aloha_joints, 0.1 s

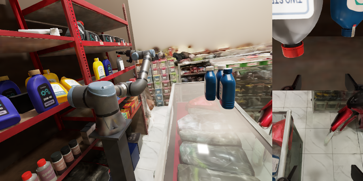R joints -72 -54 -113 -76 81 15, 381 -453 255, 47 -2 -88, 1 -100 2, 88. L joints 84 13 -52 -55 15 94, 852 700 236, 8 96 25, -100 8 1, 75. Camera -464 40 178, 89 36 -27, 32 -93 -16
[1.471, 0.223, -0.899, -0.957, 0.260, 1.639, 0.86, -1.258, -0.950, -1.966, -1.333, 1.409, 0.259, 1.00]

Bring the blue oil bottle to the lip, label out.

[1.481, 0.274, -1.012, -0.865, 0.259, 1.605, 0.86, -1.258, -0.950, -1.966, -1.333, 1.409, 0.259, 1.00]
